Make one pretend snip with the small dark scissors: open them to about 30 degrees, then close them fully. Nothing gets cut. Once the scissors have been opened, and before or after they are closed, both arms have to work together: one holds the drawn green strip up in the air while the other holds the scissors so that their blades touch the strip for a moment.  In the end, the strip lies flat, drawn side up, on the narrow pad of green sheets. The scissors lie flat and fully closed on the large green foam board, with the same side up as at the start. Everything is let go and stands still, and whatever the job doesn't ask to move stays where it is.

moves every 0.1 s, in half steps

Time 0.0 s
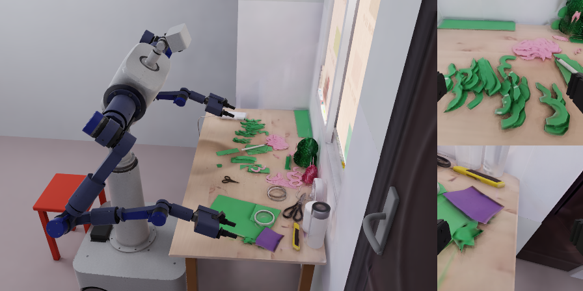C534 R520791533593535492503470405082e366774530 L525787750593537492493496400082e371766761

R494490521501500510460 L497500488499498508471
R490478543502498520460 L494504479498494516472
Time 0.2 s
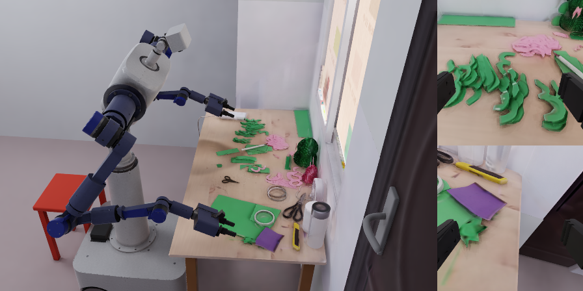C534 R519791536591541492505471404061e368776531 L525787749591541493494495400064e372767759

R486464576505498532460 L492504461496492524483
R480458601506500544465 L489506451497490530495
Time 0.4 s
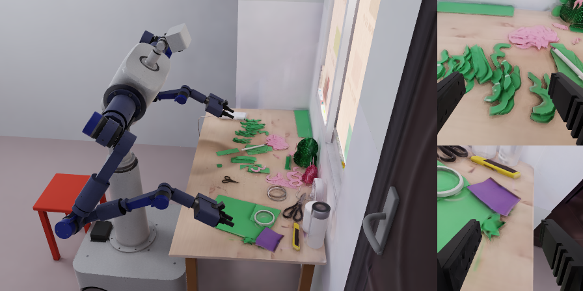C534 R517788545584554493510474404034e376780536 L524788744586550495497494400056e376770754

R482458616509502545478 L488506443495490535500
R485462628510504543490 L488506437494488537500
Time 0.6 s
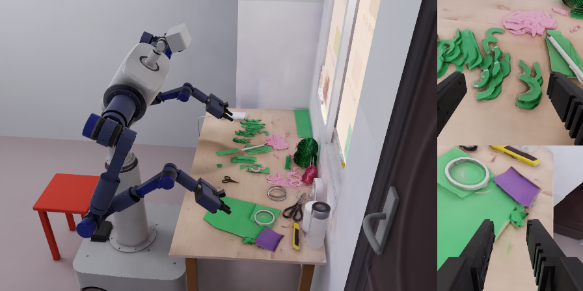C534 R514785557573568494513478403021e391785550 L522789738579561497502493400055e384774746

R485476634512508541500 L489506435494488537500
R488484638514510537500 L489510435496488537500
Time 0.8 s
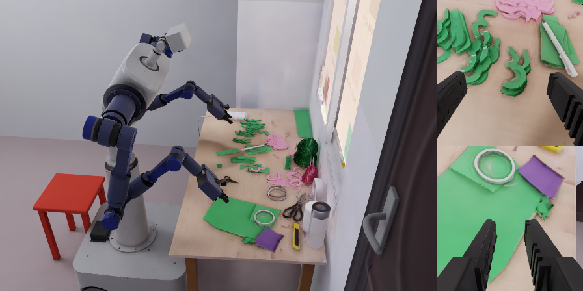C534 R512783571562579495513484402019e405786566 L520790731570571500507492401055e394778735

R488498640513512531500 L487514435496488539500
R490508640511514527500 L487514435494488539500
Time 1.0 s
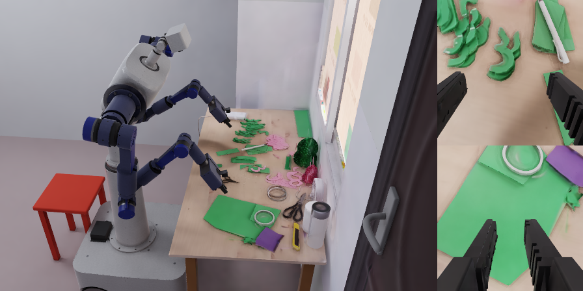C534 R511784585552585495509489401018e411782580 L518791725559581501512493401054e404779725

R490522636508518523500 L490518437494488537500
R493528633510520517500 L490522437496488537500e594504456
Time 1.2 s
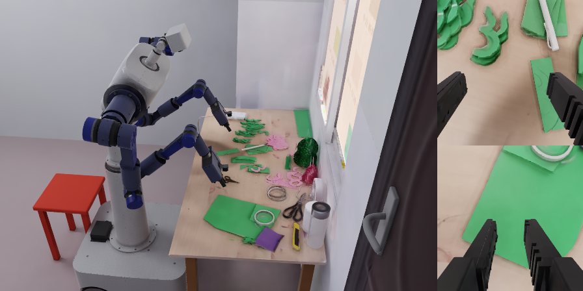C534 R510786595546589495504492400018e413779588 L518793719550587502516493401054e411779719

R493540629509522511500 L488526439496488539500e594504472
R493548625507526505500 L490528443496490539500
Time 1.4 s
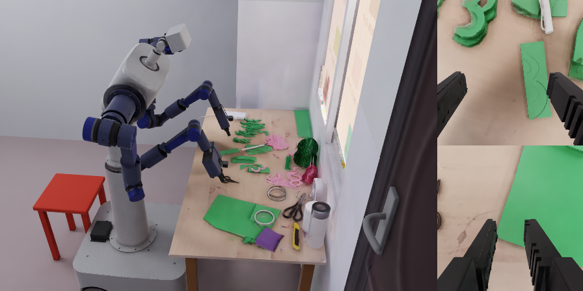C534 R509792612540591493492496400018e411775597 L516797712534594502522495403054e423779715

R492556621504532500500e487478535 L488534445496488539500
R492562619504534496500e494484525 L488538445496488539500e565488471
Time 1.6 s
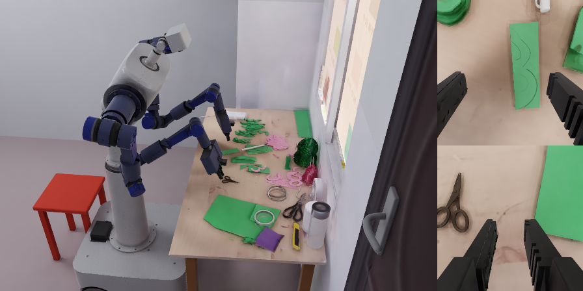C534 R508797622539592491482498402018e410773600 L515800708523597503526496403054e428778711

R495554595501528492500 L491532455495490531500e556496492
R495542575501524490500 L493528471496492524500
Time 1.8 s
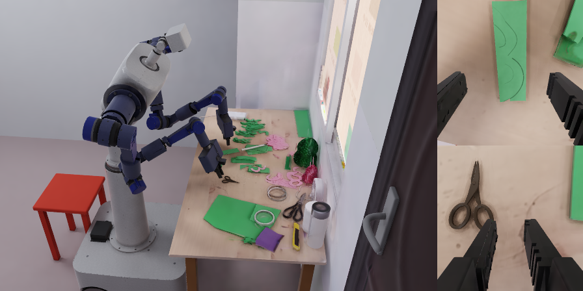C534 R507804632541590487471499404018e409772602 L514803702512599501529497404054e435777710

R497528551501518492500 L494522481498494518500
R499518534499512494500e519504494 L497514486499496512500
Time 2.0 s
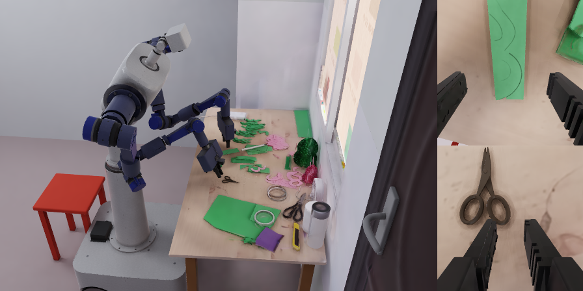C534 R506808639542589483462500407018e409770604 L513806700504600501532499405054e437777709

R502504516500506496500e523508488 L497508492499498506500e513504511
R504498504 L498502496e507506513
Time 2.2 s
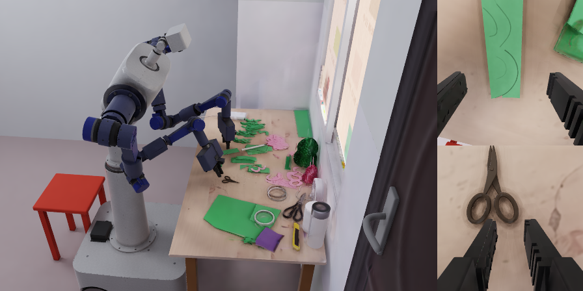C534 R506809640543589483461501408018e411771603 L513807699502600500532499405054e439777709

R502496502
R502496504
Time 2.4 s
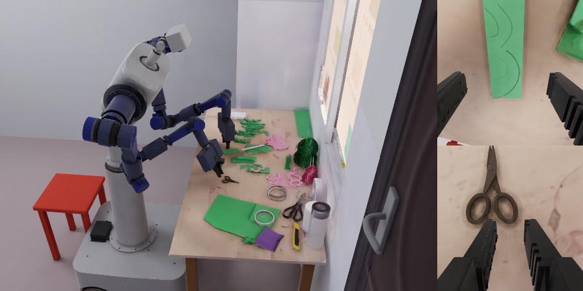C534 R506809640543589483461501408018e411771603 L513807699502600500532499405054e439777710

R502494504
R502494502
hold
R515502505 L502514504
R527506507 L509526507
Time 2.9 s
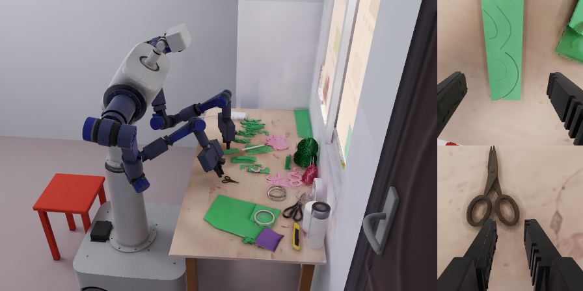C534 R507809640543589482461500408018e412771603 L513807699502600500532499405054e439777710

R533514509500498500500 L509538507502498500500
R535522511e545508483 L505546506502496502500e495514531
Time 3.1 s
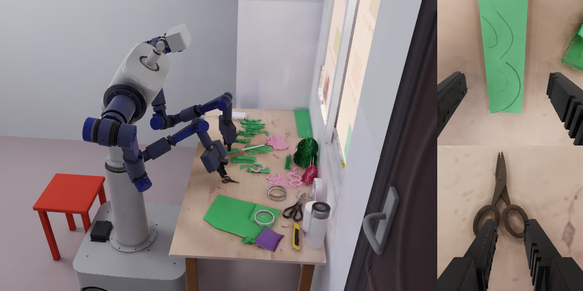C534 R512811642543589483462501408018e415771603 L515812700502600500533500406054e438778712

R523520508500498498500e540512476 L500536504e499514532
R512518501 L500524504
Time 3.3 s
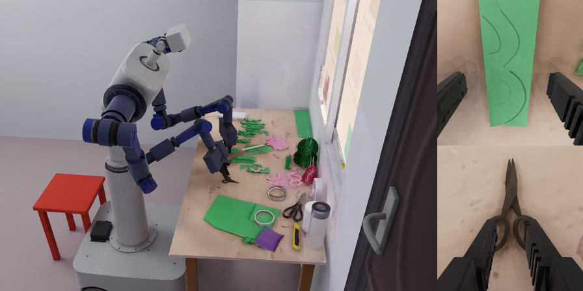C534 R514813642544588483462501407018e419772601 L515815701501600501534500406054e438779715

R504510500 L500512500
hold
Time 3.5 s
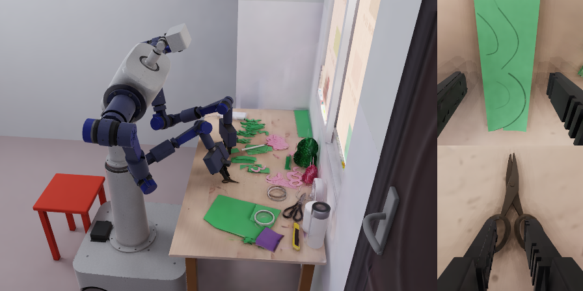C534 R514814642544588483463501407018e419772601 L515816701501600501534500406054e438780715

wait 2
R500502500
R500506500
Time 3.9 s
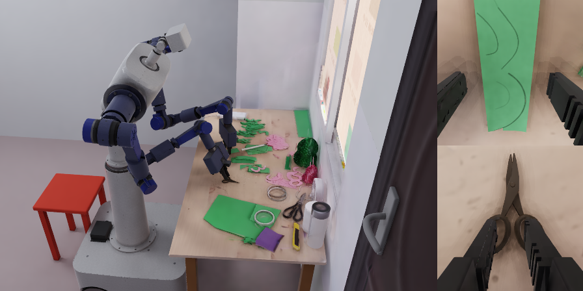C534 R514814642544588483463501407018e419772601 L515816701501600501534500406054e438780715

R500508498500500502500
R500506498e518506484
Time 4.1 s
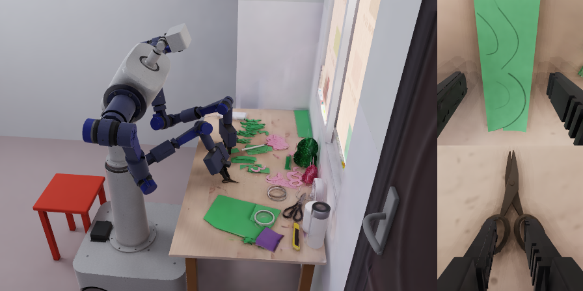C534 R514815642543589483462501407018e420772600 L515816701501600501534500406054e438780715

R500504500e520508480
R502506498
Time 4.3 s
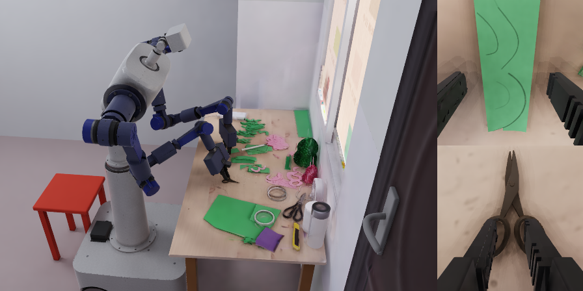C534 R514815642543589483463501407018e422773598 L515816701501600501534500406054e438780715

R500508500
R500506500
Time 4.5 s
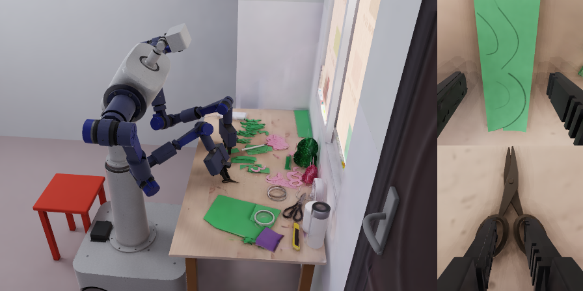C534 R514816642543589483463500407018e422773598 L515816701501600501534500406054e438780715

R500504500
R500504500e515506484
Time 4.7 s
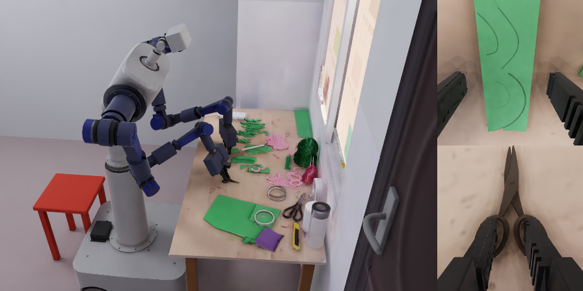C534 R514817642543589483463501407018e422773597 L515816701501600501534500406054e438780715

R500504500e518506482
R502504498
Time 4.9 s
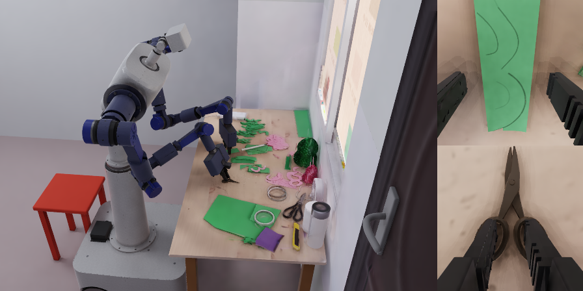C534 R514817642543589483463501407018e424774596 L515816701501600501534500406054e438780715

R500504500
R500500500
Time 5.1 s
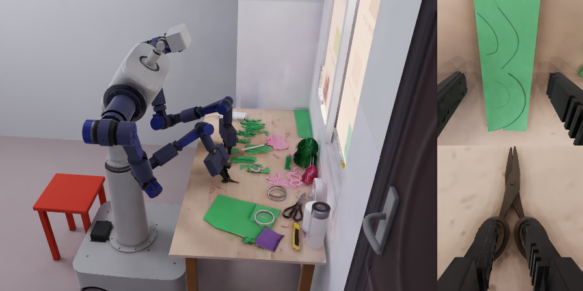C534 R514817642543589483463501407018e424774596 L515816701501600501534500406054e438780715

hold
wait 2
R500502500500500500522 L500502502
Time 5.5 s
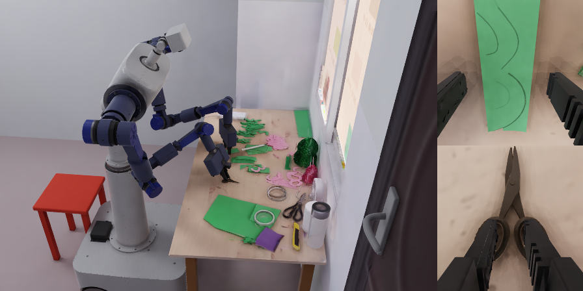C534 R514817642543589483463501407023e424774596 L515816701501600501534500406054e438780715

R500500500500500500522 L500506502
R500500500500500500511 L500508500500500498500
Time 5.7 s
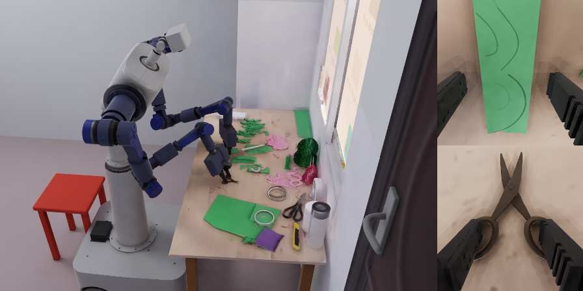C534 R515817642544588483463501407039e424774596 L515817701502600501534500406054e438780716

L500506502e498508520
Re511502489 L500504502e504508524
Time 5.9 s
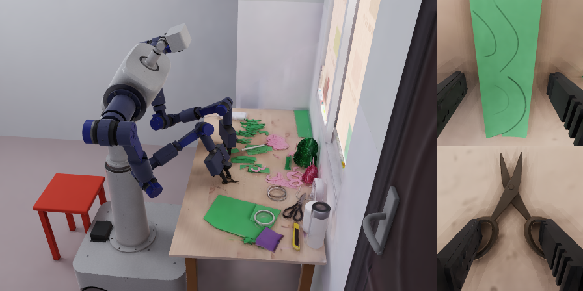C534 R515817642543589483463501407039e425774595 L515818701502600501534500406054e437780718

Re515504488 L500504502
L500504500
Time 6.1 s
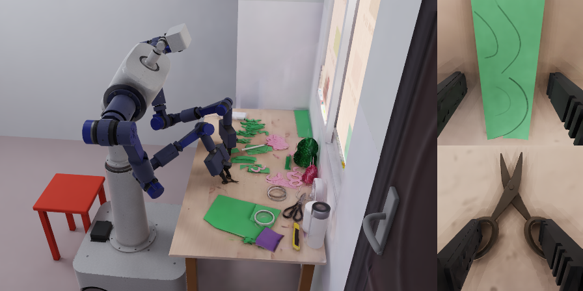C534 R515817642544588483463501407039e426774594 L515818701502600501534500406054e438781719

L500504500
L500504500
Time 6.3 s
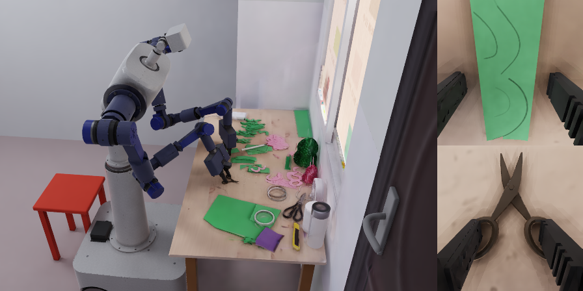C534 R515817642544588483463501407039e426774594 L515818701502600501534500406054e438781719

L500504500e504506516
L500504500e504506520
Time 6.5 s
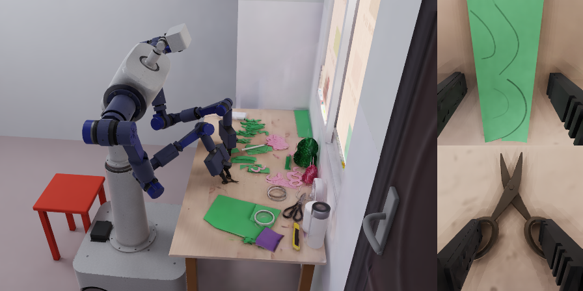C534 R515817642544588483463501407039e426774594 L515819700502600500534500406054e438781720

Re513502489 L500506502
L500500500
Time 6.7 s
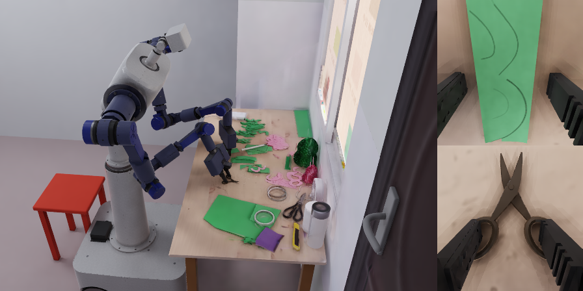C534 R515817642543589483463501407039e427774593 L515819700502600501534500406054e438781721

L500500500
hold
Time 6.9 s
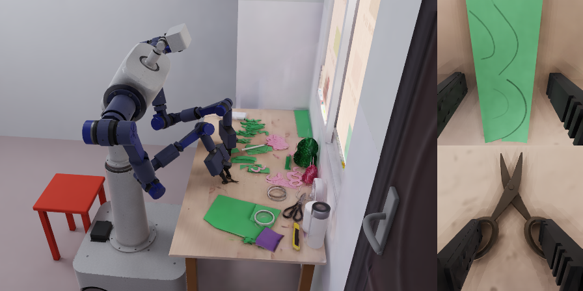C534 R515817642544588483463501407039e427775593 L515819700502600501534500406054e438781721

R498498502 L500500502
L498498500
L498496500
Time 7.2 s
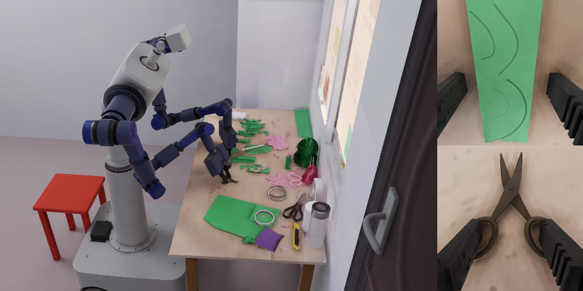C534 R515817642543589483463501407039e427775593 L515819700502600501534500406054e438782721

hold
hold
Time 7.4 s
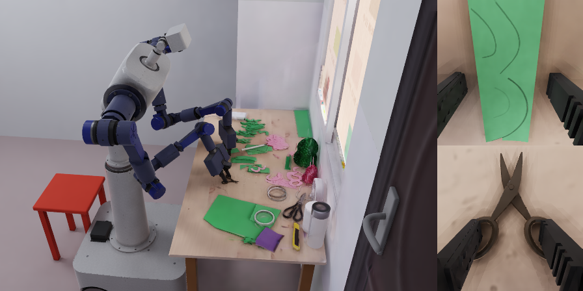C534 R515817642543589483463501407039e427775593 L514819701502600501534500406054e438782721

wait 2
R502502500
R502504500 L500502500
R500502500500500500470 L500502500500500500475
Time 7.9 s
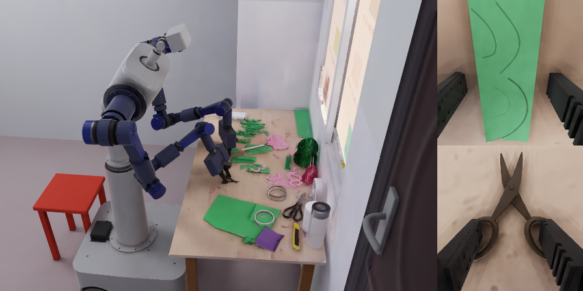C534 R515817642544588483463501407033e428775593 L514819700502600501534500406048e438782721

R500500500500500500470 L500500500500500500475
R498502500500500500482 L500500500500500500486
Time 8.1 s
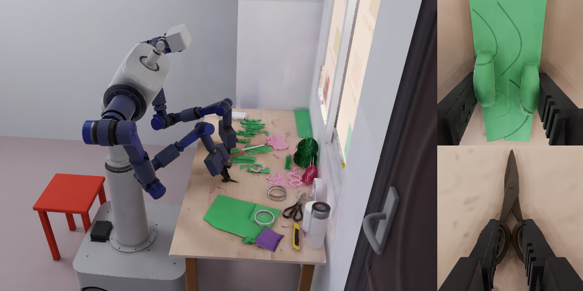C534 R515817643544588484463501407014e427775593 L514819700502600501534500406034e438782721

R498500498500500500495 L500500500500500500494
R500500498 L500500500500500500495
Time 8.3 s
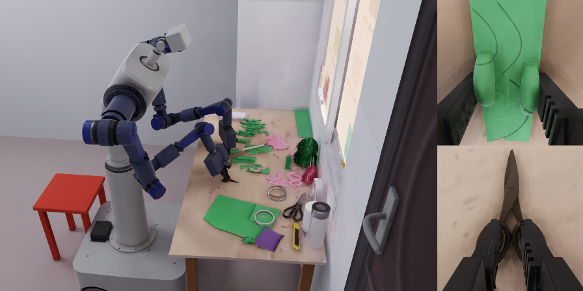C534 R515817642544588484463501407012e427775593 L514819700502600501534500406034e438782721

L502500500500500500495
L500500500500500500505
